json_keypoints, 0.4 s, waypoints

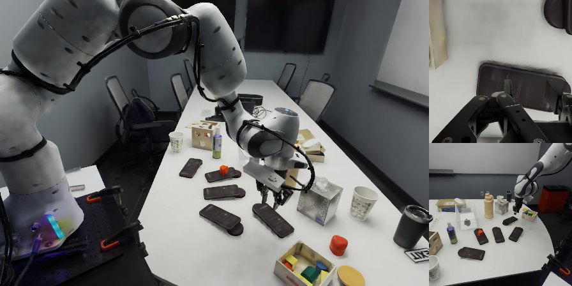R 617 -197 119, 2 3 -100, -13 99 2, 44. Camera 83 -608 653, 52 74 -43, 83 -56 3
{"arm": {"points": [614.9, -199.9, 239.1, 621.5, -228.5, 118.4, 612.9, -164.9, 119.9]}}

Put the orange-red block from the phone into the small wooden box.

{"arm": {"points": [642.7, -34.2, 241.5, 653.9, -64.6, 121.5, 644.4, -0.9, 121.8]}}
